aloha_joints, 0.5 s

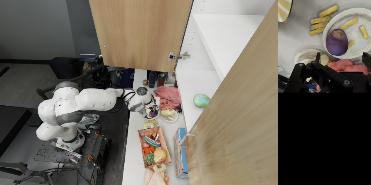R joints -24 25 48 -118 -23 152 -5, 610 272 110, 25 23 -94, -67 74 0, 88. Camera 573 -356 1057, -8 65 -76, 99 12 0
[-0.422, 0.434, 0.831, -2.055, -0.394, 2.658, -0.090, 1.00]

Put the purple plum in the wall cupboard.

[-0.326, 0.585, 0.738, -1.987, -0.489, 2.709, -0.146, 1.00]
